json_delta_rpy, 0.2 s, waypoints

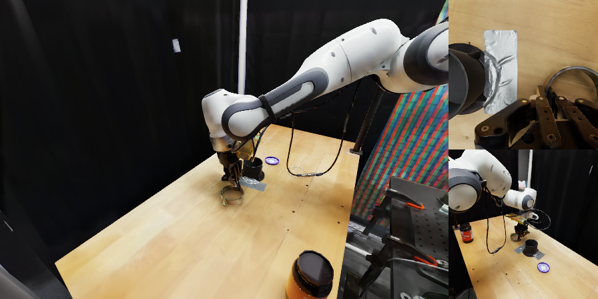R 657 233 21, -25 -6 -97, -25 97 0, 5. Camera 359 656 478, 56 -66 -50, -77 -64 -1

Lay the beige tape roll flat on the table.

{"arm": {"position": {"x": -1.6, "y": -1.0, "z": 2.0}, "rotation": {"roll": 0.2, "pitch": 0.5, "yaw": 0.3}, "grip": 0.00}}
